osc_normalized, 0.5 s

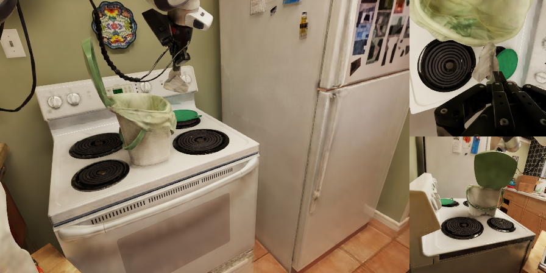R 637 113 327, 21 45 -87, 36 79 50, 3. Camera 5 -461 457, 73 54 -43, 57 -82 -5

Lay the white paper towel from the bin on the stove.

[0.271, -0.160, -0.152, 0.126, -0.068, -0.021, 0.99]
